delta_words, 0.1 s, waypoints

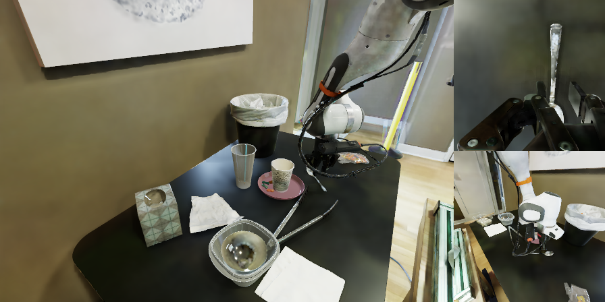R 367 524 764, 1 100 0, -99 1 -11, 32. Camera 568, -2 47 88, 100 4 0

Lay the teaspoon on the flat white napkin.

R left 2 away 2 tipaway 0 close 1
